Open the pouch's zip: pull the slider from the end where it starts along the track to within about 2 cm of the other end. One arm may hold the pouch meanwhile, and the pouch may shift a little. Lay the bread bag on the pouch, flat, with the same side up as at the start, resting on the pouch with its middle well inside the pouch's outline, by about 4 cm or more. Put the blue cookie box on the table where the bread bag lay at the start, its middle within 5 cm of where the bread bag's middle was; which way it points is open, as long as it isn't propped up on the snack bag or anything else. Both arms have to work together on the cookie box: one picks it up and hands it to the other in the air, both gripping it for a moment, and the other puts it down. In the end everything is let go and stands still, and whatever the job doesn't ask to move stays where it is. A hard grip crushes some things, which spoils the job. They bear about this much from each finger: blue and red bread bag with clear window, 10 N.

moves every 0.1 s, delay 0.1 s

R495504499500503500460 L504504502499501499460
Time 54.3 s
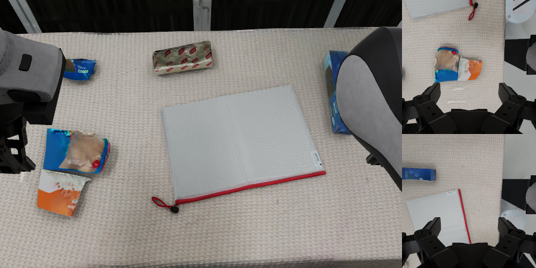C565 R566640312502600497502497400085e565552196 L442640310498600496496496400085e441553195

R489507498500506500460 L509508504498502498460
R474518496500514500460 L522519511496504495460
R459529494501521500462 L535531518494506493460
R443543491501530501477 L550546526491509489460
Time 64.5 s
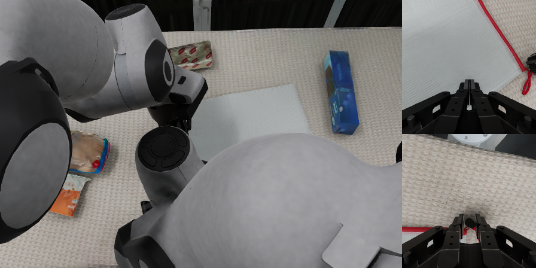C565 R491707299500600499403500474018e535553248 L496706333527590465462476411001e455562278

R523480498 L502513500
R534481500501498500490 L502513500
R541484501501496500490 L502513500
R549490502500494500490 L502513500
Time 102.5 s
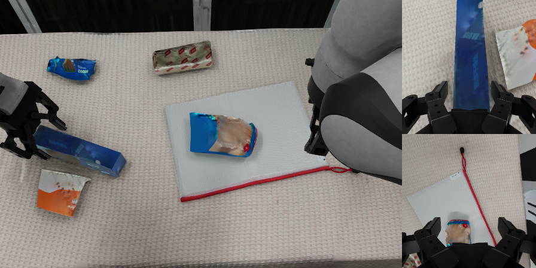C565 R550656323500600501482501402085e604554222 L424704337541590485466500406064e431559274

L490473503
L484459504
L480445503499500500521
L478437501498500501521
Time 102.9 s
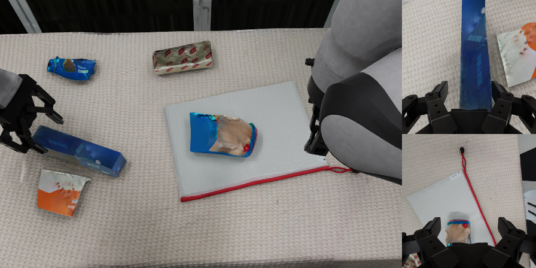C565 R550656323500600501482501402085e604554222 L423700339542590486466502406064e431557272

L481440497497499502521
L485447495496499502508
L490462492496499503500
L492475491496500503500
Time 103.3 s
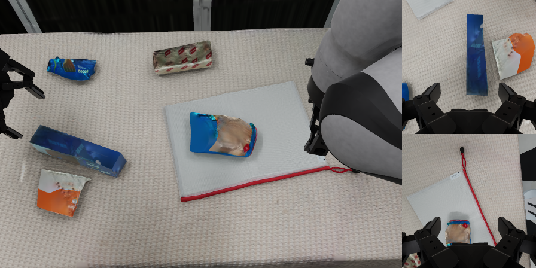C565 R550656323500600501482501402085e604554222 L419681341544589488466504406085e431552263

L493488491496500503500
L492495490495500503500
L492498491495499503500
L492499491495499503500
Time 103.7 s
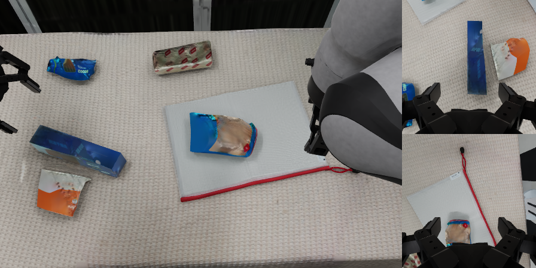C565 R550656323500600501482501402085e604554222 L419677341544589488465504406085e432551260

L492499491495499503500
L492499491495499503500
L493498493496499503500
L495498497
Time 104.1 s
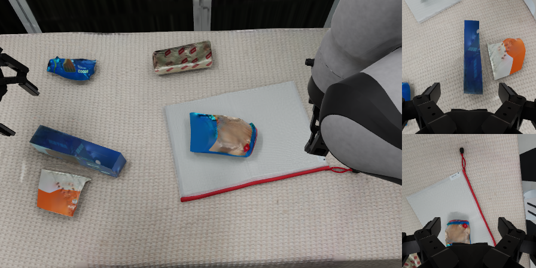C565 R550656323500600500482500402085e604554222 L418677340543589486465502406085e432551259

L497498499
hold
hold
hold
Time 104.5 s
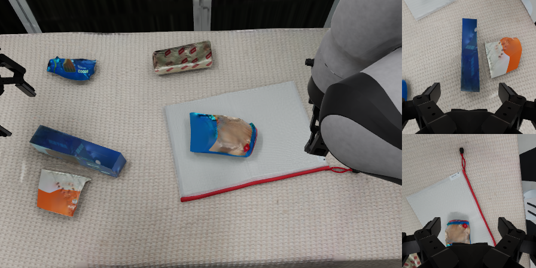C565 R550656323500600500482500402085e604554222 L417677339541590484466499406085e431551259

hold
hold
hold
hold
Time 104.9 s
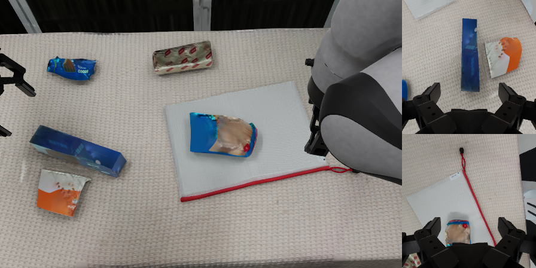C565 R550656323500600500482500402085e604554222 L417676339541590484466499406085e431551259

hold
hold
hold
hold
